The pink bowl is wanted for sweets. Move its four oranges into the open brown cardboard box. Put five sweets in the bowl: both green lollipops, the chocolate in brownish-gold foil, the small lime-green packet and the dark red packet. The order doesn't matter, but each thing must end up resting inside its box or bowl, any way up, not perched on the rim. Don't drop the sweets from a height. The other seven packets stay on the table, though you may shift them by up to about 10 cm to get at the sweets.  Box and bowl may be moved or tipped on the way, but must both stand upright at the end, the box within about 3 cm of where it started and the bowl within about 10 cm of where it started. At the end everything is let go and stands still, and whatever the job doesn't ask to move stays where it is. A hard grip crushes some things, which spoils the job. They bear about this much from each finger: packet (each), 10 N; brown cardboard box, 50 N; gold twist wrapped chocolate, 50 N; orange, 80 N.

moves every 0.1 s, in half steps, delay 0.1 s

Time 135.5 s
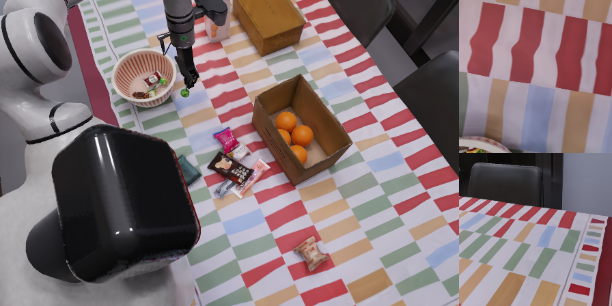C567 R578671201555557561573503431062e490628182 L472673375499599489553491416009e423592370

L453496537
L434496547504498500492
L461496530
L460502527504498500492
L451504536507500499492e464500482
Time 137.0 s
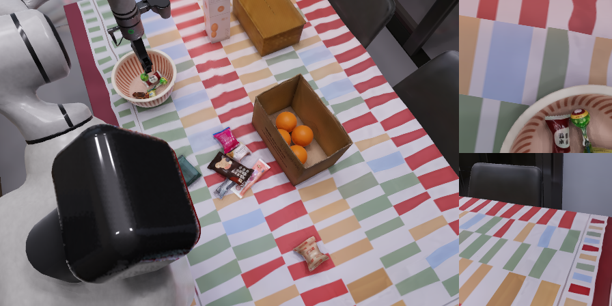C567 R578671201555557561573503431062e490628182 L439685396500600500553500415009e403592360

L482530500
L486526497
L487522498
L489518499
L490516497
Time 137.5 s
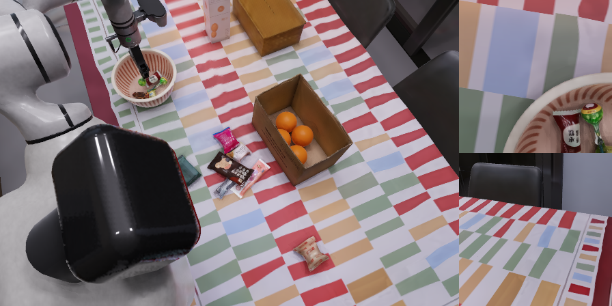C567 R578671201555557561573503431062e490628182 L436692396500600500553500415009e402595358

L490514497
L489514499
L489514499
L494510499
L496504498
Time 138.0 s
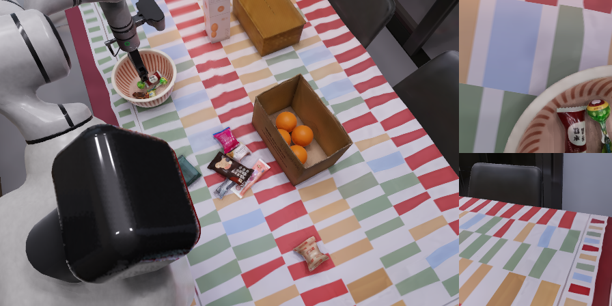C567 R578671201555557561573503431062e490628182 L435695396500600500553500415009e402596358

hold
hold
hold
L498502499500500500525
L498500499500500500525
L498500499500500500520
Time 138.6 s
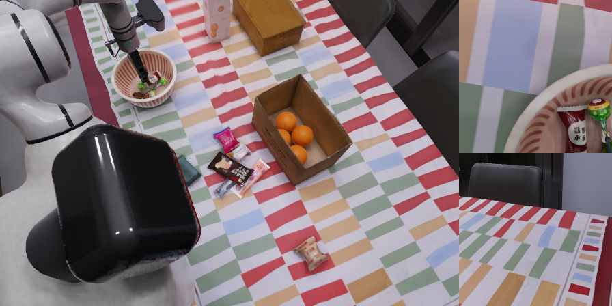C567 R578671201555557561573503431062e490628182 L434695396500600500553500415021e402597357

hold
hold
hold
hold
L500480500
L500458500
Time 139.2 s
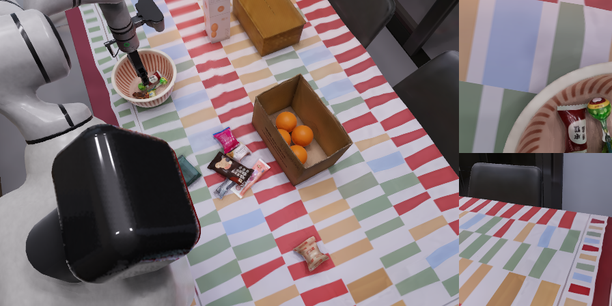C567 R578671201555557561573503431062e490628182 L434695396500600500553500415032e402596357

L497432501
L494418495
L487414485
L482416473
L477428466
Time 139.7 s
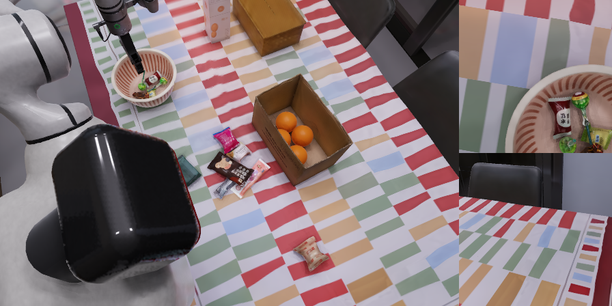C567 R578671201555557561573503431062e490628182 L434676393501600500553500415032e397586357

L476438463
L483468476
L491492491
hold
hold
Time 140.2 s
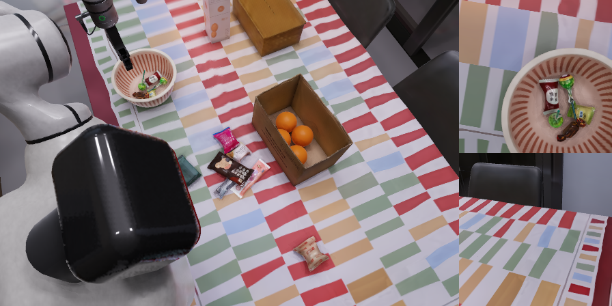C567 R578671201555557561573503431062e490628182 L431667388500600500553500415032e391579354

hold
hold
hold
hold
hold
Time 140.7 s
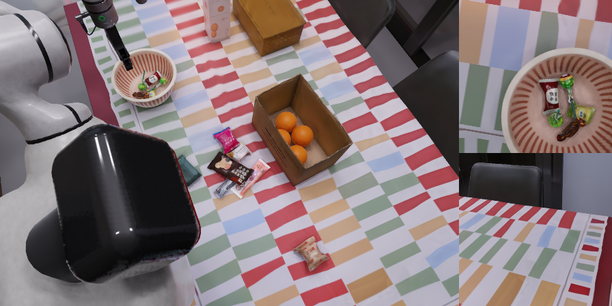C567 R578671201555557561573503431062e490628182 L431667388500600500553500415032e391579354

hold
hold
hold
hold
hold
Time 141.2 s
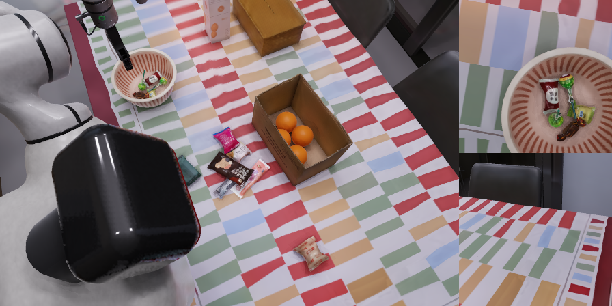C567 R578671201555557561573503431062e490628182 L431667388500600500553500415032e391579354

done
